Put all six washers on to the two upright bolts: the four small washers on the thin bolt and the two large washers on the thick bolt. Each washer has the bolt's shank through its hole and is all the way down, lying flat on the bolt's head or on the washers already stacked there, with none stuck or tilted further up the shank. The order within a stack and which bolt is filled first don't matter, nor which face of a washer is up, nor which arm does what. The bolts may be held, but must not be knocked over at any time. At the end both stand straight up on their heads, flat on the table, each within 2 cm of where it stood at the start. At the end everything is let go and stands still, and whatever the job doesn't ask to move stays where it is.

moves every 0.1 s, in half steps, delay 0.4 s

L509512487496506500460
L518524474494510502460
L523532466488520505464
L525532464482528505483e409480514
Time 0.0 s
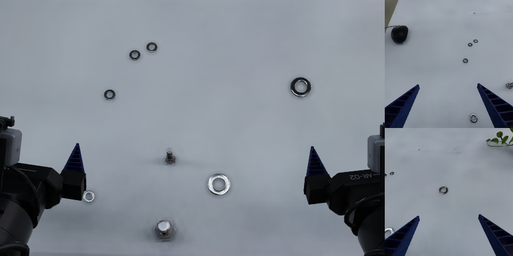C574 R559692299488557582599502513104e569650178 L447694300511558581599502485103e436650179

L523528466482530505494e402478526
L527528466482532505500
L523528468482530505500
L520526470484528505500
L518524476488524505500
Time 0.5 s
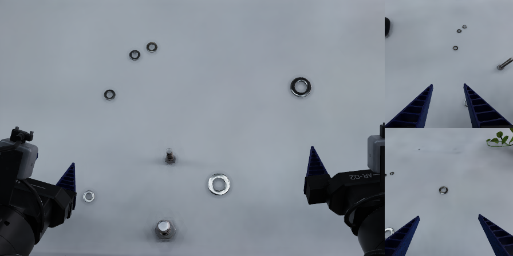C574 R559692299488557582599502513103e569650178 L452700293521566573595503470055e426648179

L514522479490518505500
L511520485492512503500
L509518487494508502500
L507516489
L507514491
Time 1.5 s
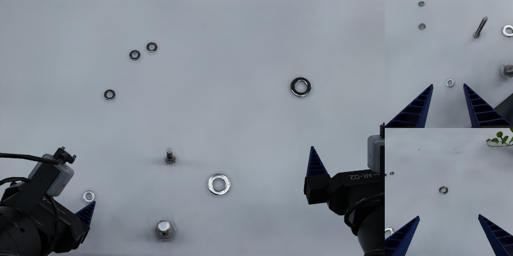C574 R559692299488557582599502513103e569650178 L459710283535578552583501444055e411644188

L502512498
L502508500
hold
hold
hold
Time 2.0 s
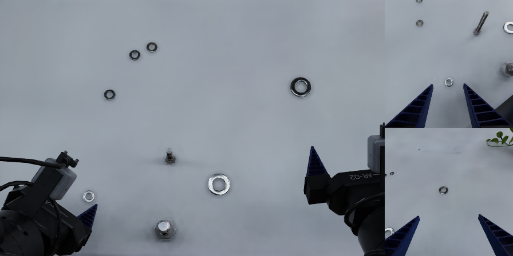C574 R559692299488557582599502513103e569650178 L460713282535578552583501444055e412644187

L504508504500502498480
L504516506500502500480
L502520504500500500488
L504516502
L502514500
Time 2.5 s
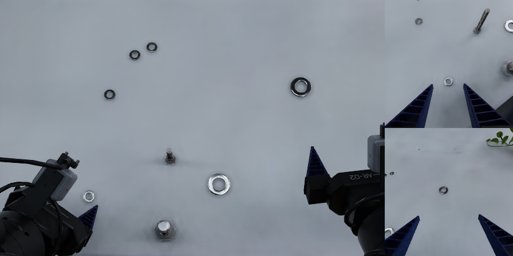C574 R559692299488557582599502513103e569650178 L460714282535578552583500444055e412645187

L502512502
L502512502
L502512502
L500510500
L500510500
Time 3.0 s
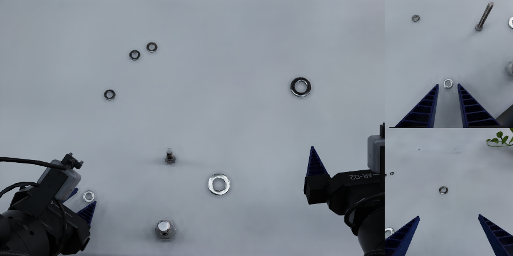C574 R559692299488557582599502513103e569650178 L460718283536578552582500443035e413646189

L500510500
L502510500
L502506500
hold
hold
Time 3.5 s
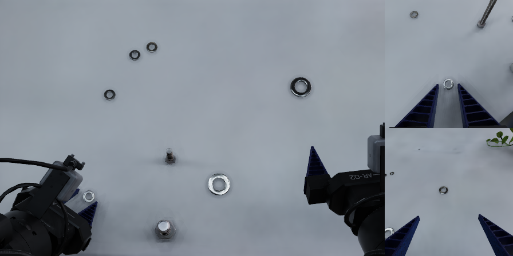C574 R559692299488557582599502513103e569650178 L460721283536578552582500443035e413646189

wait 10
L500502498
L500500498
L500500498498500500466
L500500498498500500466
L498500500500500502479
L498500500500500502483
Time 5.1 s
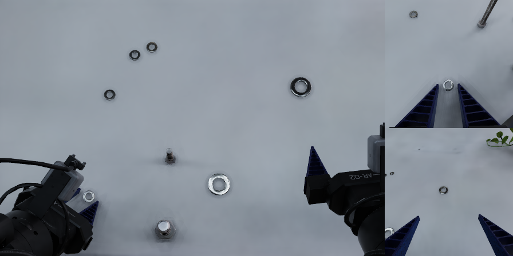C574 R559692299488557582599502513103e569650178 L461722283536577552582500443035e413647189

L500500498500500500483
L500500498500500500483
L500498500
L500496500
L500488500
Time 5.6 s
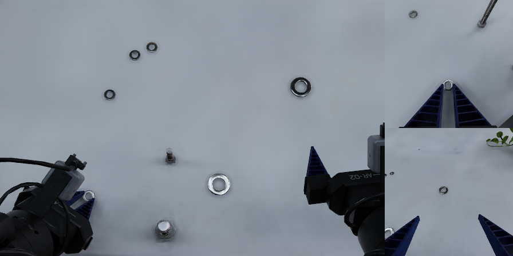C574 R559692299488557582599502513103e569650178 L461722283535578552582500443018e414647189

L500478502
L500476504
L500478504
L498486502
L498492504
L498498502
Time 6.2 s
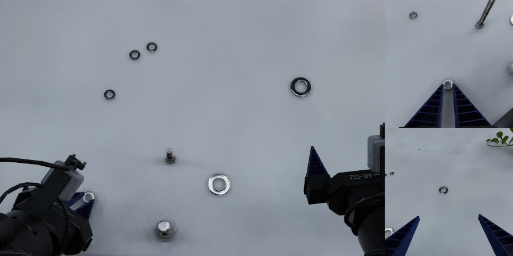C574 R559692299488557582599502513103e569650178 L461720283535578552582500443018e413646189

L500498504
L500496504
L500496504
L500498504
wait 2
L515478509500504500490
L527458514500506500490
L546452524502514500490
L556460527500520500490
L563462529500522498490
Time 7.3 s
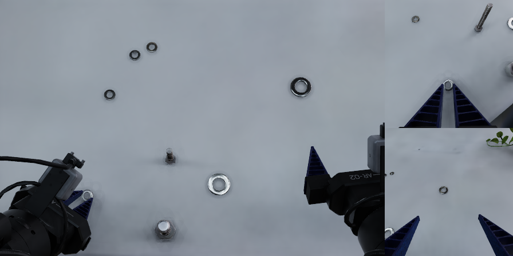C574 R559692299488557582599502513103e569650178 L461717283535578551582500443018e413646190

L561468529502522500490
L563472529502522500490
L546482520500516500490
L540488519500514500490
L542492517498514500490
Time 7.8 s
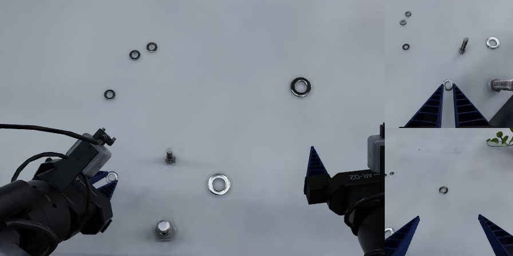C574 R559692299488557582599502513103e569650178 L473707289543578546574500432018e413649201

L544490518500512500490
L538494517500508500490
L531498511
L525500510500504500490
L521504506
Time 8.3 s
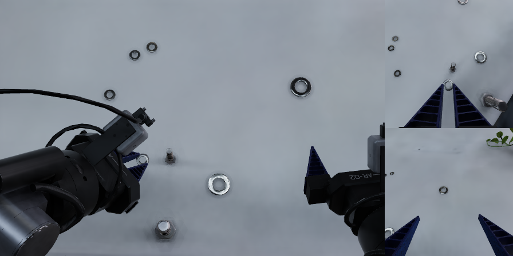C574 R559692299488557582599502513103e569650178 L485703295549578540564500423018e415652214

L519504506
L514506505
L510508503
L506506501
L506506501
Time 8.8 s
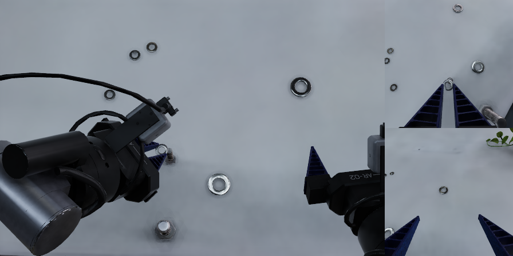C574 R559692299488557582599502513103e569650178 L491702298550577539561500421018e419653220

L506510499
L504514500
L502514498
L502510498
L502504496
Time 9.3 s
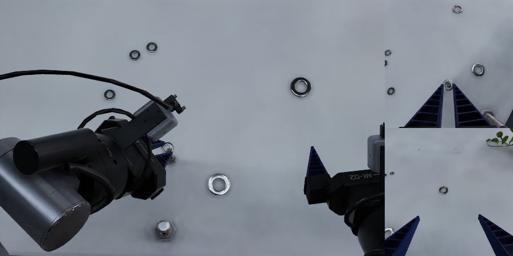C574 R559692299488557582599502513103e569650178 L493704299550577539561500421018e421654221

hold
hold
hold
hold
L500504498
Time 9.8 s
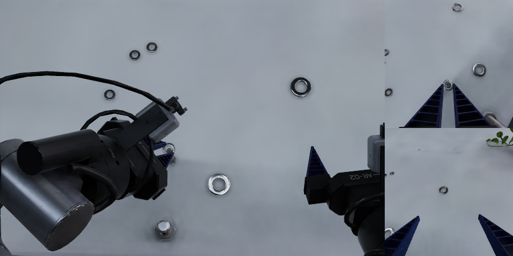C574 R559692299488557582599502513103e569650178 L494705299550577538561500421018e421654221

L500506498
L500508498
L500508498
L500506500
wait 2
L500502500
L500504500
L500504500
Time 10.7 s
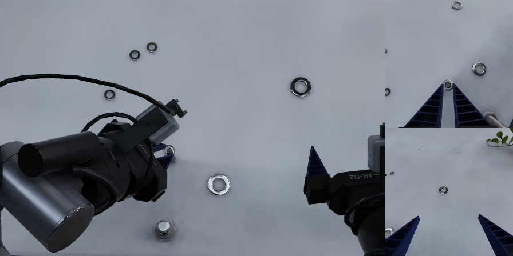C574 R559692299488557582599502513103e569650178 L493707299550577538561500421018e421654220

L500504500
L500504500
L500504500
hold
hold
hold
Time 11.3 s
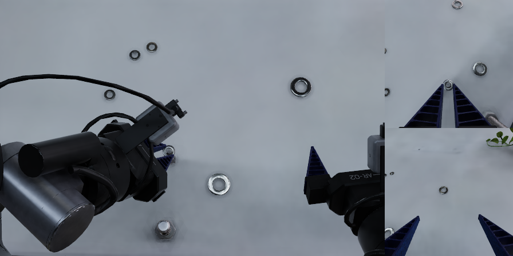C574 R559692299488557582599502513103e569650178 L493707299550577538561500421018e421654220

hold
L500510500
L502518500
L500526498
L500530500
L498532500
L500530498
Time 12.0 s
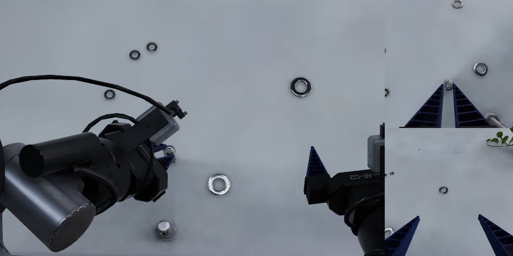C574 R559692299488557582599502513103e569650178 L494708299550577538561500420018e422655220

L500520498500500502517
L500512498500500500517
L500504500500500500514
L498504500
L483490491
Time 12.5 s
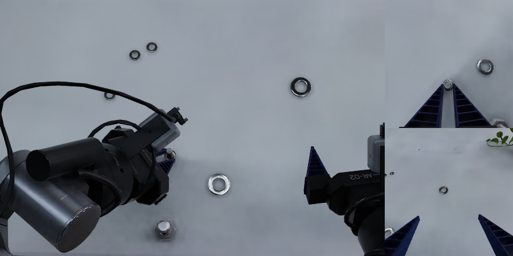C574 R559692299488557582599502513103e569650178 L494716299550577538561500420019e423655219

L469478485
L446472499500492500500
L437470515500486500500
L440472521500486500500
L449482536500484500500
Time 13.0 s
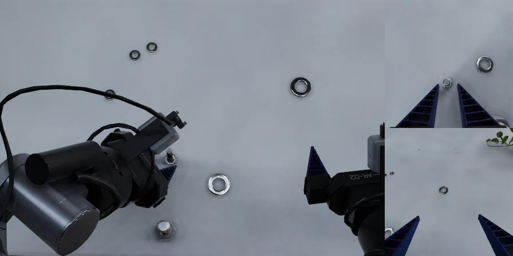C574 R559692299488557582599502513103e569650178 L492716297550578538560500420034e422655218

L452492552500480500500
L457496558500480502500
L465500561500480502500
L469506565500480500500
L473508560500484500500
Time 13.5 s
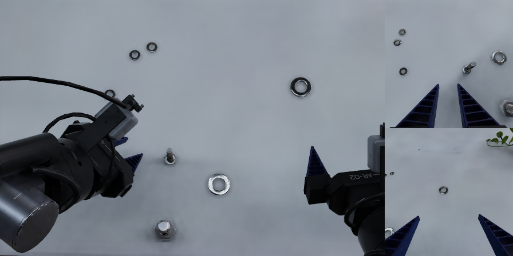C574 R559692299488557582599502513103e569650178 L479710303546577544570500428034e416652216

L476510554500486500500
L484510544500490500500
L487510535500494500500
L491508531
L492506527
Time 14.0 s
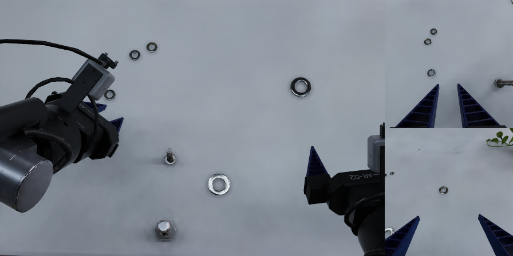C574 R559692299488557582599502513103e569650178 L470712317537578550580500440034e419653223

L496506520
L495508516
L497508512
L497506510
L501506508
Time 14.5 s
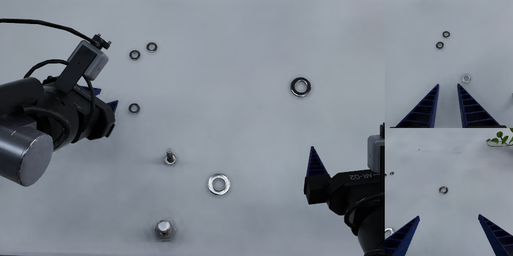C574 R559692299488557582599502513103e569650178 L468715324535578551582500443034e421653229

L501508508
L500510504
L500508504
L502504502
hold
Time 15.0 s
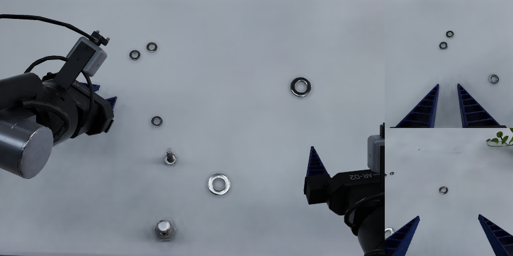C574 R559692299488557582599502513103e569650178 L467717326535578551582500443034e422653230

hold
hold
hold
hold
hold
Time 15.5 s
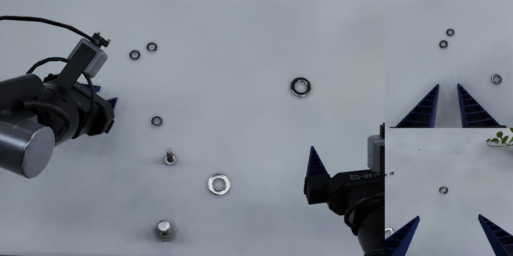C574 R559692299488557582599502513103e569650178 L467719327535578551582500443034e422653231

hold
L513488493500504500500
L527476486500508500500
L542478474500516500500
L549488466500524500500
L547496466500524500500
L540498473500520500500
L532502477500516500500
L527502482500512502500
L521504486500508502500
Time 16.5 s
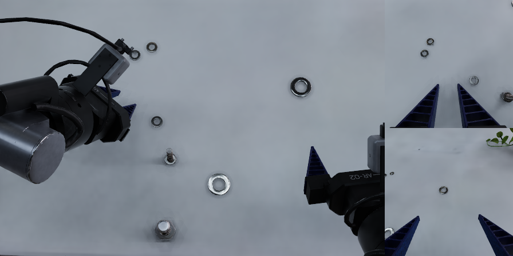C574 R559692299488557582599502513103e569650178 L476714323542577548576500434034e422653231

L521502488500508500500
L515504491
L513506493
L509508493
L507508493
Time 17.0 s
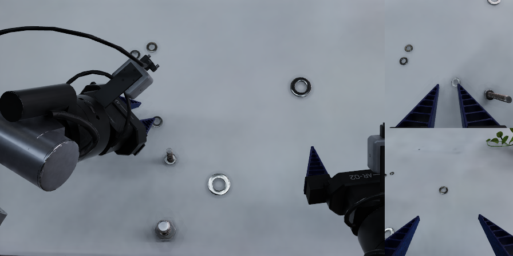C574 R559692299488557582599502513103e569650178 L484715317548577542566500425034e423653231

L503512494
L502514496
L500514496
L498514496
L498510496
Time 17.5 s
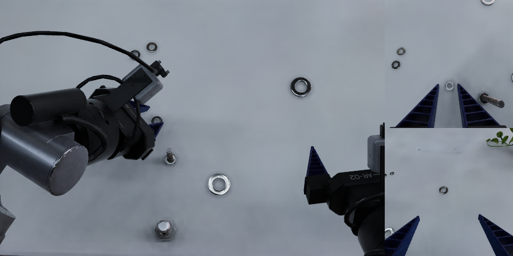C574 R559692299488557582599502513103e569650178 L488716316548577541565500424034e424653231

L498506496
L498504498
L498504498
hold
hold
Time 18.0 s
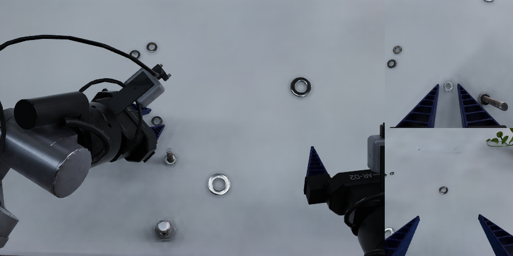C574 R559692299488557582599502513103e569650178 L488718315548577541565500424034e425654230

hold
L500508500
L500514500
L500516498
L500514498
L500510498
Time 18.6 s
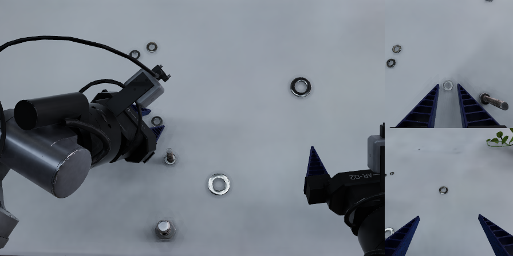C574 R559692299488557582599502513103e569650178 L488719315548577541565500424034e425654230

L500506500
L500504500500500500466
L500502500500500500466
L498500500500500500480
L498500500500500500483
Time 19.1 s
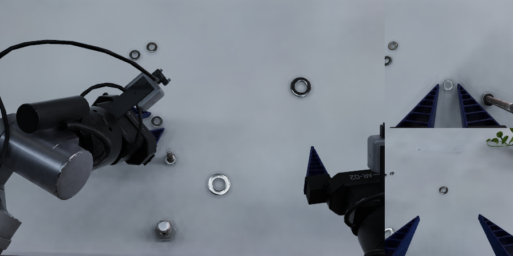C574 R559692299488557582599502513103e569650178 L488722315548578541565500424034e425654230

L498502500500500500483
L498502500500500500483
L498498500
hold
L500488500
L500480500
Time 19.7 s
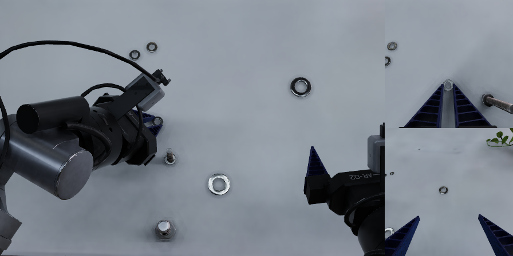C574 R559692299488557582599502513103e569650178 L488722315549577541565500424018e425654230

L500476502
L498480502
L500486502
L500494502
hold
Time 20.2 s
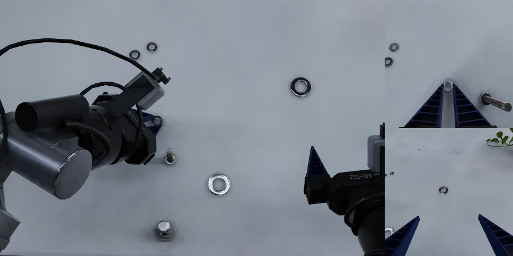C574 R559692299488557582599502513103e569650178 L488720315548577541565500424018e425654230

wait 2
L503478494
L505458486500502500490
L512450475500504500490
L513454467500504500490
L515462465502506500490
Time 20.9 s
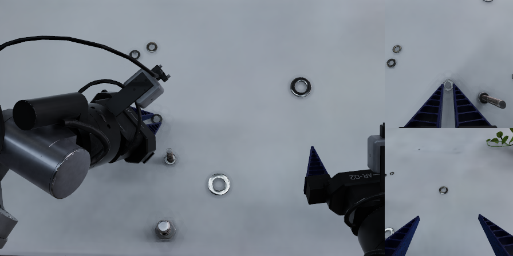C574 R559692299488557582599502513103e569650178 L488717315548578541565500424018e424654230

L515472465
L513480469
L512484471500504500490
L510488477
L508492479
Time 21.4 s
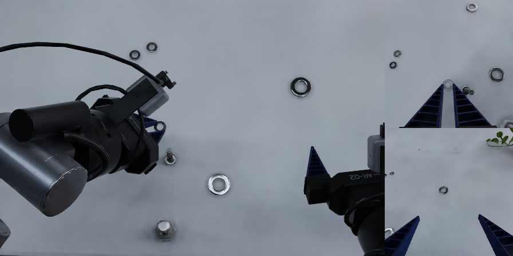C574 R559692299488557582599502513103e569650178 L490707309549578540563500422018e422653227

L508494481
L509496483
L507498485
L507500487
L505504490
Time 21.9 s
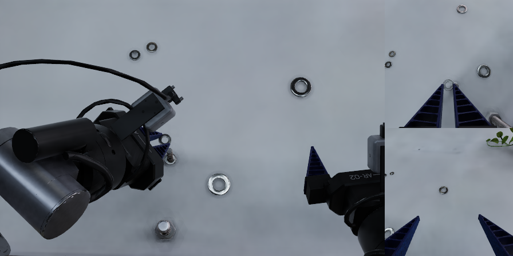C574 R559692299488557582599502513103e569650178 L492704302550578539561501421018e421654223

L505508492
L506510496
L504510498
L502506500
hold
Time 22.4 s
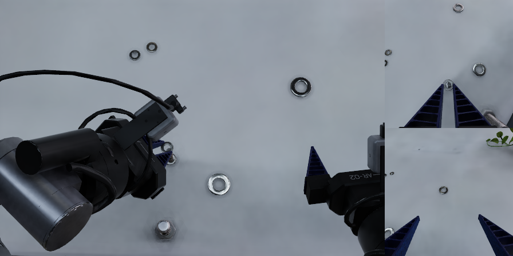C574 R559692299488557582599502513103e569650178 L493704299549578539561501421018e421654221

hold
hold
hold
hold
hold
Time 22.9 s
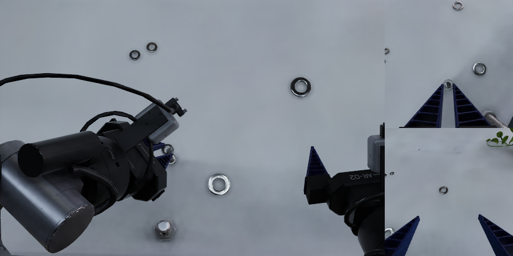C574 R559692299488557582599502513103e569650178 L493706299550578539561500421018e421654220

hold
L502504500
L502506500
L502506500
L500504500
L500504500
hold
L498504500
hold
L498504500
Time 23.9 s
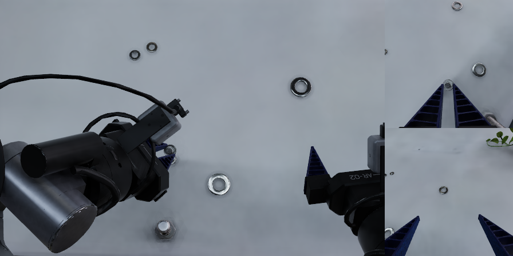C574 R559692299488557582599502513103e569650178 L494706299550578539561500421018e422655220

hold
L500504498
L500506498
L500504498
hold
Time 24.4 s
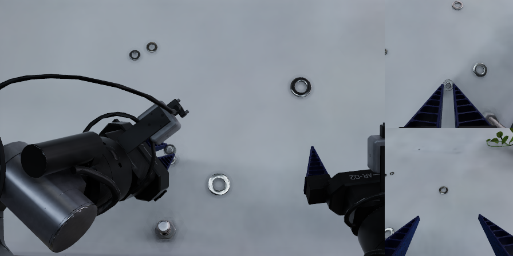C574 R559692299488557582599502513103e569650178 L494707299550578539561500421018e422655220

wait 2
L498510500
L498520500
L498530498
L500534498
L500534498
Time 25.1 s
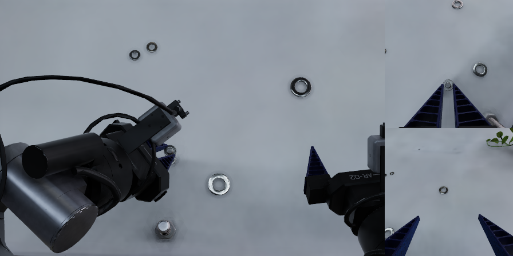C574 R559692299488557582599502513103e569650178 L494708299550578539561500421018e422655220

L498532500
L498522500498500500517
L500514498498500500517
L500506502500500500514
hold
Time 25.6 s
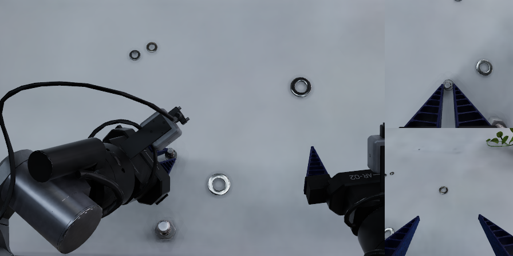C574 R559692299488557582599502513103e569650178 L494714299550577539561500421018e423655219

L484488495
L469474489
L453470512500496500500
L451470536500494500500
L454472546502494502500
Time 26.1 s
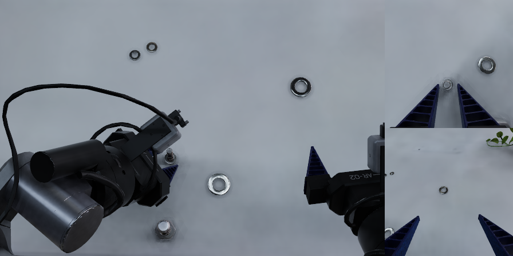C574 R559692299488557582599502513103e569650178 L494717298550578538561500421034e423655219

L467484557502490502500
L474492568500486500500
L478492574500484500500
L486496545500490500500
L492500545500492500500
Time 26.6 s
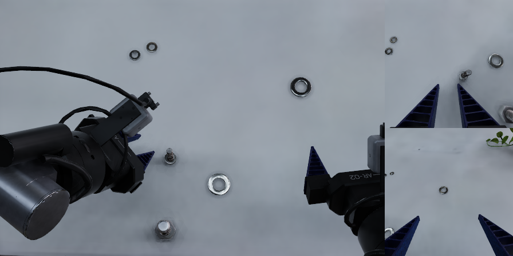C574 R559692299488557582599502513103e569650178 L484711304549578540564500423034e417653221

L489504561500488500500
L488498573502486500500
L490504571500486500500
L492506573500486500500
L494506567500488500500
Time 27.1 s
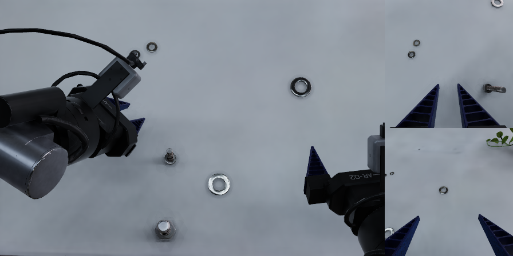C574 R559692299488557582599502513103e569650178 L480711318544578544571500430034e421652229

L495508557500492500500
L496508547
L495508539
L497506530
L498506526
